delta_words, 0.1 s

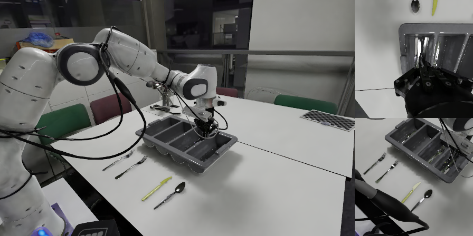R 107 470 783, -1 100 3, -73 -3 68, 10. Camera 639, -3 42 91, 100 6 0

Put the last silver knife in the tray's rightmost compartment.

R right 6 down 1 away 1 tipnear 1 close 10
